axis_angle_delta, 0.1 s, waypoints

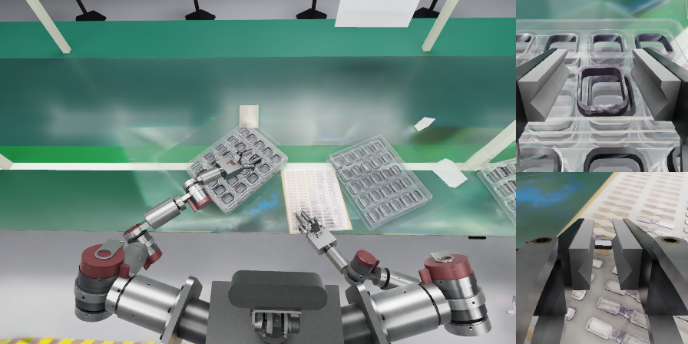R 383 -123 27, 79 44 -42, 48 -88 0, 13. L 636 82 100, 64 -65 -40, -71 -70 0, 48. Camera -80 20 1209, 50 3 -87, 3 -100 -2

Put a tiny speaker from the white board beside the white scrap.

right position: -0.3 0.7 0.1; rotation: 0.92 0.24 0.32 0.5; gripper: 1.1
left position: -0.1 0.0 -0.4; rotation: 0.40 -0.91 -0.10 0.2; gripper: 4.9
